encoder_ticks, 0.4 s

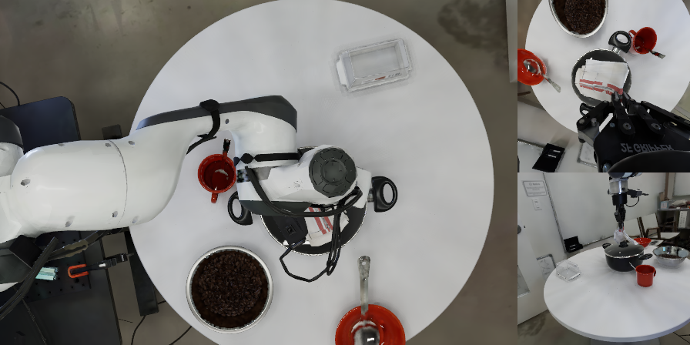R joints 7 30 -12 -99 7 128 -26, 661 -41 260, -2 1 -100, -31 95 1, 9. Camera 547 -76 1386, 2 7 -100, 98 -22 1
2125,2389,1913,919,2132,3502,1749,9

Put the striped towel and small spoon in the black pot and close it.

2140,2439,1927,892,2142,3593,1777,0
